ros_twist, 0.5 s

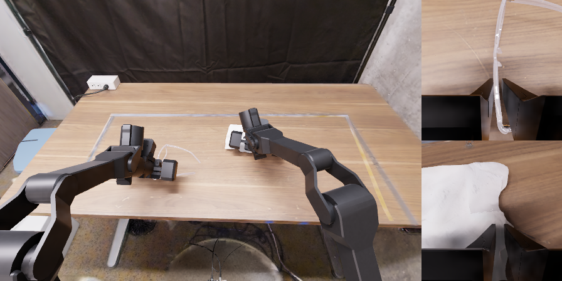R 584 -120 15, 65 -19 -73, -26 -97 2, 7. L 450 238 35, 54 -7 -84, -11 -99 1, 7. Camera 48 28 607, 68 3 -73, 3 -100 -2

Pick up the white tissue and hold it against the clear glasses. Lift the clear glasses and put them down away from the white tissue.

right_twist: {linear: {x: -0.008, y: 0.024, z: 0.077}, angular: {x: -0.09, y: -0.03, z: 0.25}}
right_gripper: {position: 0.000}
left_twist: {linear: {x: 0.008, y: -0.025, z: 0.068}, angular: {x: 0.02, y: -0.02, z: -0.07}}
left_gripper: {position: 0.000}
